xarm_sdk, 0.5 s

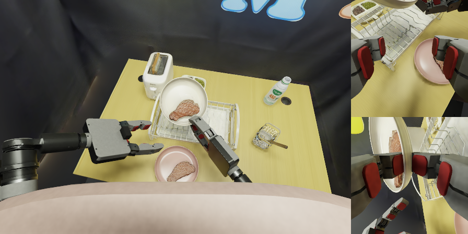R 421 -69 187, 85 49 -17, -14 -10 -98, 7. L 342 94 185, 33 -65 -68, -89 -46 1, 100. Base. Head 0 62. Camera 79 2 843, 47 0 -88, 0 -100 0
right.set_servo_cartesian([421.0, -68.9, 187.4, -99.9, -1.0, -59.9])
right.set_gripper_position(59)
left.set_servo_cartesian([341.9, 94.5, 185.2, 179.4, -47.1, -62.4])
left.set_gripper_position(800)
base.move(0.0, 0.0, 0.0)
head.move(0.0, 62.0)

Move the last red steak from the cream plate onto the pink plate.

right.set_servo_cartesian([420.7, -81.1, 144.4, -122.9, 0.1, -57.3])
right.set_gripper_position(57)
left.set_servo_cartesian([341.9, 94.3, 185.1, 179.4, -47.1, -62.4])
left.set_gripper_position(799)
base.move(-0.2, 0.0, -0.1)
head.move(0.0, 61.9)
